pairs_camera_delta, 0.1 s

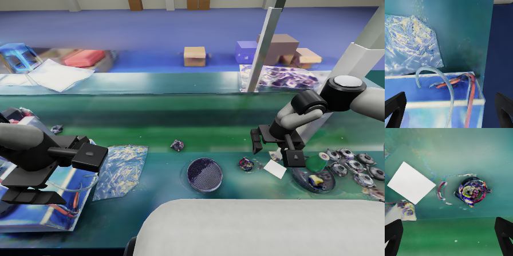R 252 76 489, 2 70 72, -100 0 3, 89. L -263 114 327, 2 70 72, -2 72 -70, 89. Base. Camera 528, -1 -69 -72

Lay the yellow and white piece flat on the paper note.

R: position x=+4 y=+10 z=+0 rotation rx=+0.1 ry=-0.2 rz=-0.7 | L: position x=+0 y=+0 z=+0 | base forward=+0 left=+0 turn_left=+0.0
